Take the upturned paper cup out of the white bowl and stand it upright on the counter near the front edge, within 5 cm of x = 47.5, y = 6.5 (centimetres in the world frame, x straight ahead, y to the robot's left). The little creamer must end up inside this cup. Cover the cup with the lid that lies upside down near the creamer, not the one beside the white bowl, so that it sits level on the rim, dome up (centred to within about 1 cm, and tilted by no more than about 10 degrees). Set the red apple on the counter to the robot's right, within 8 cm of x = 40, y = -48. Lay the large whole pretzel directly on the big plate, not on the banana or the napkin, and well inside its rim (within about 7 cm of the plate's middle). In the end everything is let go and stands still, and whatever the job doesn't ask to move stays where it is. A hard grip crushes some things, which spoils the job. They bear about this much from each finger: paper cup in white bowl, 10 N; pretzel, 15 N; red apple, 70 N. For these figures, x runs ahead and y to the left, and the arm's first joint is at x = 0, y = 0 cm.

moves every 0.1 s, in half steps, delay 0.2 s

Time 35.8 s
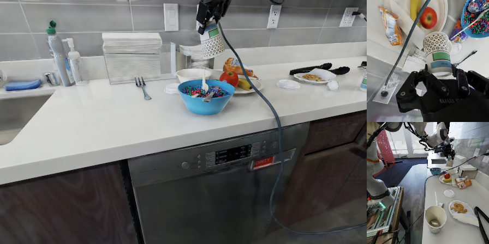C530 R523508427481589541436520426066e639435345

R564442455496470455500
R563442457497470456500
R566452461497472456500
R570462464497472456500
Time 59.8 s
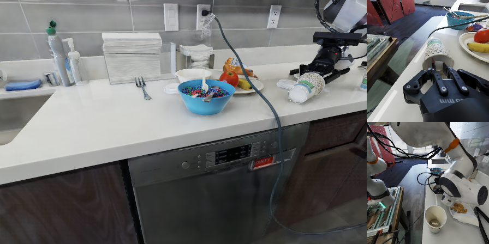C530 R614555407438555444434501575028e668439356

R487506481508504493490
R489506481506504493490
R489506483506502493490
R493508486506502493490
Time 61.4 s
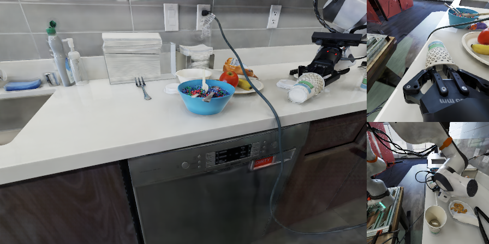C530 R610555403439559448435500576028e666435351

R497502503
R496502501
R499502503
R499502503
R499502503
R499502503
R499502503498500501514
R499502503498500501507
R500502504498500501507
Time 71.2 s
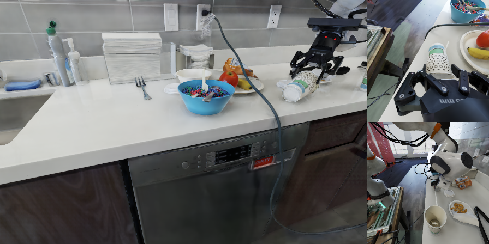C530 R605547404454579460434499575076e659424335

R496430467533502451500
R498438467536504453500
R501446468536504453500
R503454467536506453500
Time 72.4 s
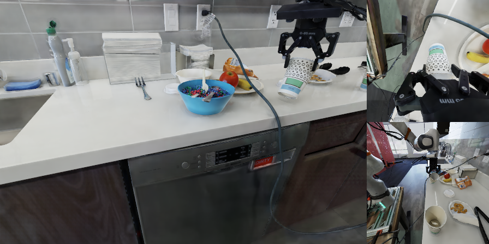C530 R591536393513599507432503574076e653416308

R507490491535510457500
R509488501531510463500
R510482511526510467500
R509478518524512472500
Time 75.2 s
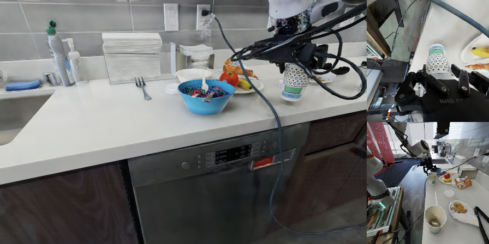C530 R587538388551577538437504578076e644420318

R499520498
R499518498
R499516498
R497516497
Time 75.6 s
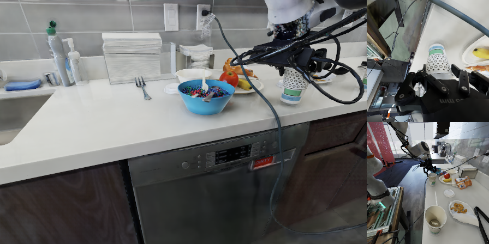C530 R588541388552577537437504578076e643421320

R497512497
R497510497
R497506497
R497506499
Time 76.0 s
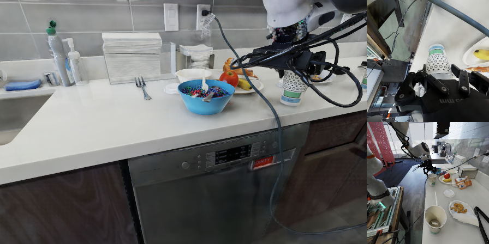C530 R588542388552577537437505578076e643422321

R497504499
R497504499
R497504497
R497504499
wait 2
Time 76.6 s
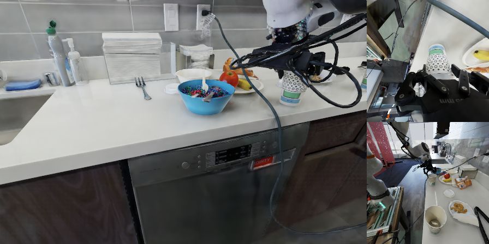C530 R587542388552577537437504578076e643422321

hold
hold
hold
hold
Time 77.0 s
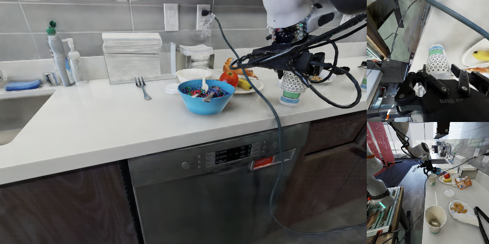C530 R587543388551577538437504577075e643422321

R503496501
R503494501
R501494502
R500494500500500500513
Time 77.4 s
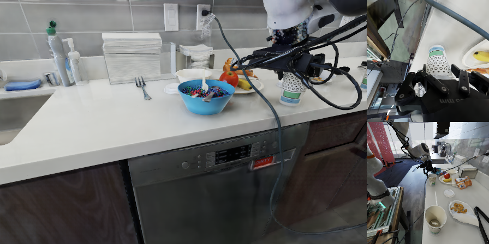C530 R587543387551577538437504577075e643422321

R500496500500500500513
R500496500500500500510
hold
hold
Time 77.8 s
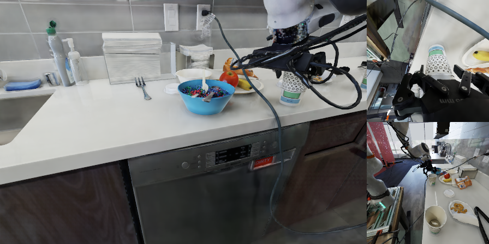C530 R587542388551577538437504577088e643421321

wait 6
R498494494
R493486492
R483466483
R475446477
R469416475
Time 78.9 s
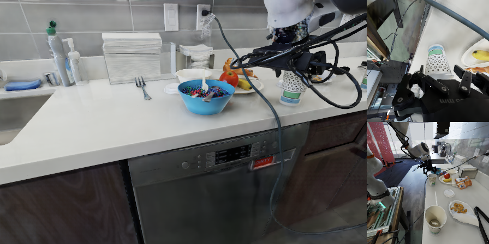C530 R586542387550577538437503577088e643421319

R468394476
R481396494492496503500
R497408514486494507500
R524446542481490511500
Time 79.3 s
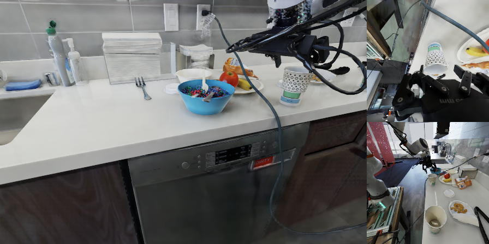C530 R582530384549578539436502577088e645419314

R541480566477486517500
R543504570477486517500
R550522571477486519500
R547528570475484520500
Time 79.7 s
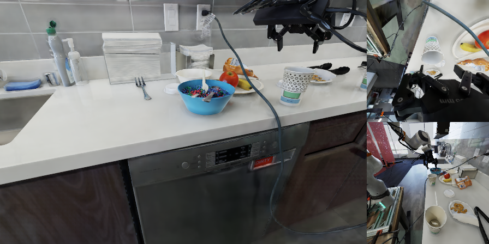C530 R585522392541585534431504572088e649417308

R547528570476482522500
R549526574476482522500
R549524576478484521500
R547524576477484519500
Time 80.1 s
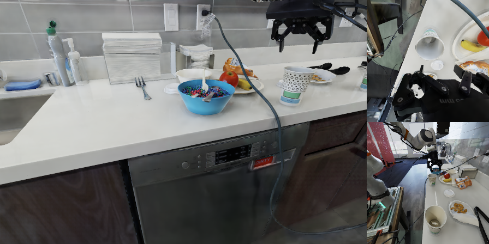C530 R592526402531591527426505567088e652417309

R531522555482488515500
R527528556482488515500
R524530564480486516500
R528534577477484519500
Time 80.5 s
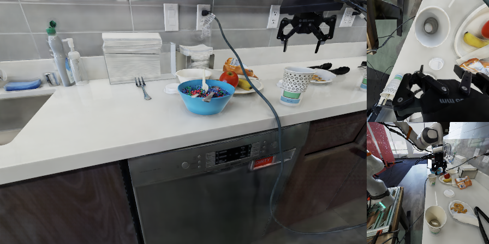C530 R601528413520596519421504561088e654417313

R520528567482488515500
R519540570484490514500
R517550570482490515500
R518556572483488517500
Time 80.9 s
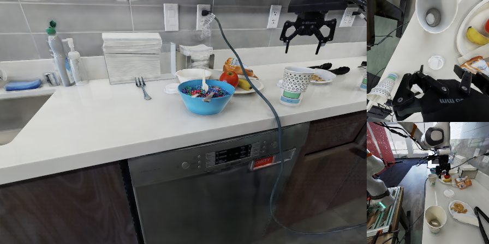C530 R607530421512598513417503555088e655418319

R512548562486492514500
R510550556487494511500
R503548548489494510500
R501546544491494510500
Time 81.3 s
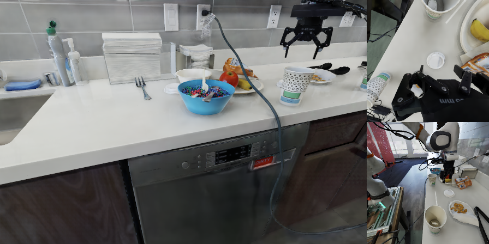C530 R611536428507600507414502552088e656421327

R503544542491496510500
R503540537492496507500
R499532532494498507500
R498528529494498507500
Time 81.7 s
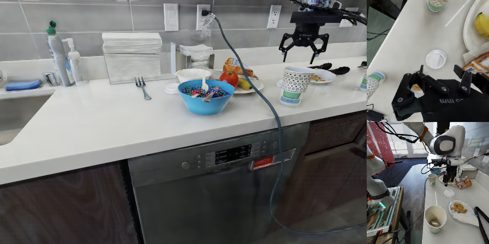C530 R613541432504600504413502550088e656423332

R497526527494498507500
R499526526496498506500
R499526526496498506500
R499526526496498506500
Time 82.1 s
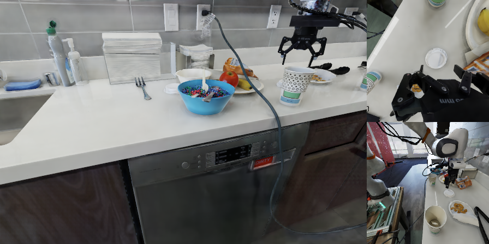C530 R614544434503600502412501548088e656425336

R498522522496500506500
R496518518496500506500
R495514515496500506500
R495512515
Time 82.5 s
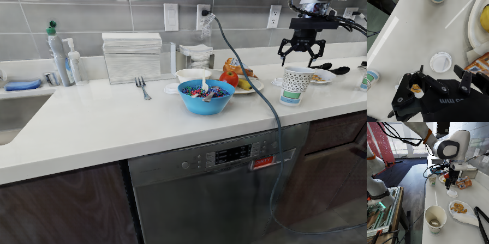C530 R615546436502600501412501548088e656426338

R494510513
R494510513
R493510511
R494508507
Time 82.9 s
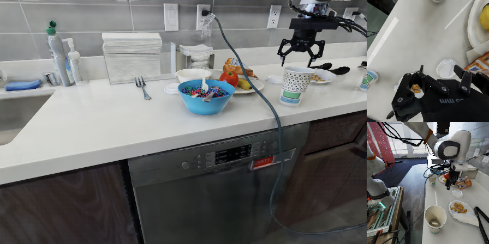C530 R615546437501600501412500548088e657426339

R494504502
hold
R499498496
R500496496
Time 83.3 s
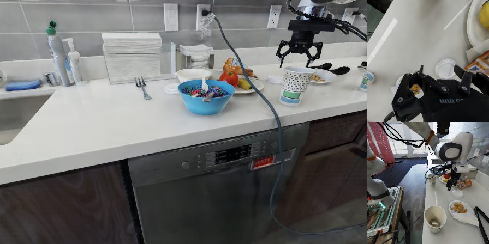C530 R614548438499600500412499548088e657427341

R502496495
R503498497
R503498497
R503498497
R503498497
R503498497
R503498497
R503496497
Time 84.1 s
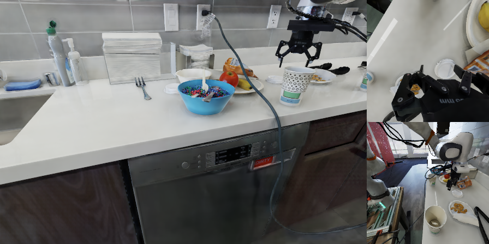C530 R613548438499600500412499548088e657427341

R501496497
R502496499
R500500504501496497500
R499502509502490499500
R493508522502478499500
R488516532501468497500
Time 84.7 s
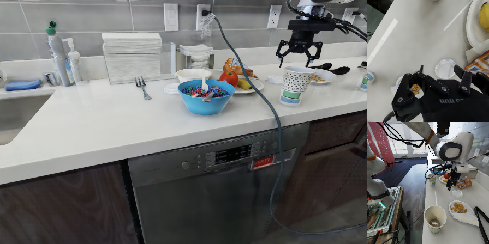C530 R614547438499600500412500547088e657428341

R483524547499458498500
R478532557499452498500
R477540564499448498500
R476542568501448497500
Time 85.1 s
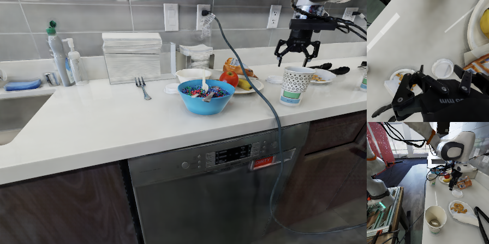C530 R612547441499600500406499533088e657429343

R479548563501452497500
R482552556501460497500
R487544541499472498500
R490542531501482497500
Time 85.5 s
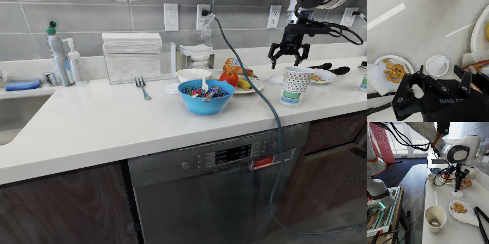C530 R610551448499600500400499509088e656434350

R494540524501488497500
R494536519501490497500
R494532517501492497500
R494532517504494499500
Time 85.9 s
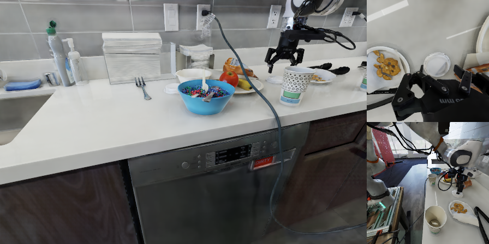C530 R609556451499600498400499500088e656438355

R495532515504494499500
R495532515504496499500
R495530517506496498500
R494530517506496498500
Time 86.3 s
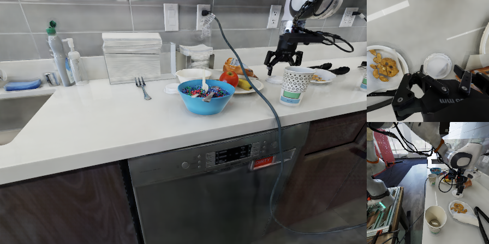C530 R609559450499600497400499499088e656440356

R494526519506496498500
R492522520506496500500
R492518520508498499500
R492516520508498499500
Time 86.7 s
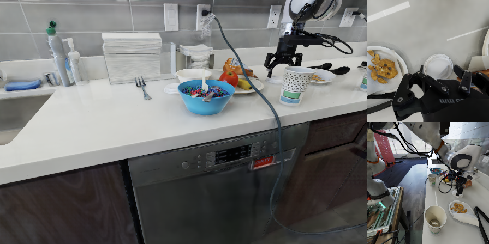C530 R609560450499600497400499499088e656440357

R492516520508498499500
R494516517508498499500
R494516513
R495512508
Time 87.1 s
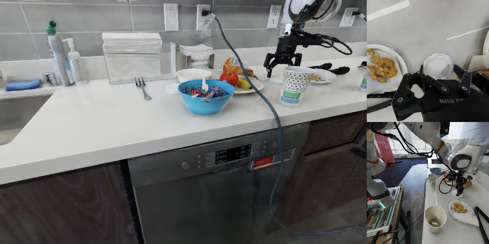C530 R609561451499600499400499498088e656441357

R495506504
hold
hold
R503496501
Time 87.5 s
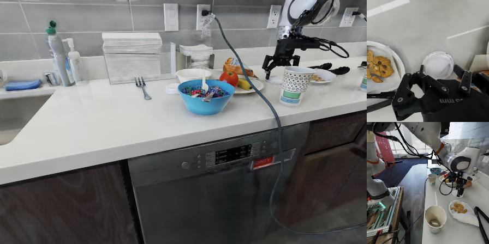C530 R608563452499600500400499497088e656442358

R504498500
R504498500
R504500499
hold
